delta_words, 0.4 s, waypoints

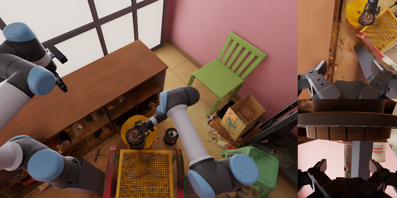R -103 1293 461, -83 0 -56, 56 0 -83, 85. L -402 646 459, 2 100 1, 72 0 -69, 85. Camera 1588, 0 86 51, 100 0 0

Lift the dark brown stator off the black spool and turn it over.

R right 2 down 1 away 1 tipaway 0
